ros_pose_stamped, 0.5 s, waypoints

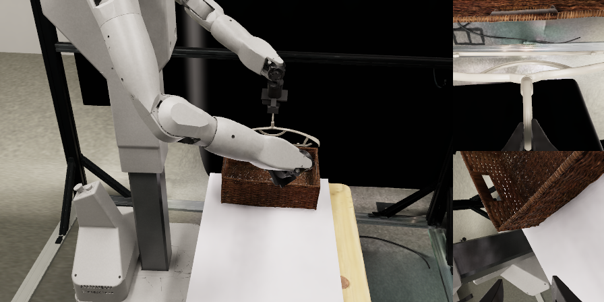R 474 -180 251, -39 63 -67, 52 -45 -73, 34. L 497 219 271, 0 21 -98, -100 8 2, 5. Base. Camera 391 -1547 1277, -4 82 -56, 100 5 0
right_pose: {position: {x: 0.4741, y: -0.1801, z: 0.2512}, orientation: {x: -0.850, y: -0.336, z: 0.069, w: 0.400}}
right_gripper: {position: 0.0338}
left_pose: {position: {x: 0.4965, y: 0.2187, z: 0.2707}, orientation: {x: -0.674, y: 0.731, z: 0.077, w: 0.071}}
left_gripper: {position: 0.0053}
base: {forward: 0.0000, left: 0.0000, turn_left: 0.000}

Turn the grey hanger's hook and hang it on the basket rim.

right_pose: {position: {x: 0.4725, y: -0.1780, z: 0.2500}, orientation: {x: -0.850, y: -0.334, z: 0.069, w: 0.401}}
right_gripper: {position: 0.0343}
left_pose: {position: {x: 0.5002, y: 0.2197, z: 0.2270}, orientation: {x: -0.675, y: 0.730, z: 0.079, w: 0.074}}
left_gripper: {position: 0.0000}
base: {forward: 0.0000, left: 0.0000, turn_left: -0.001}
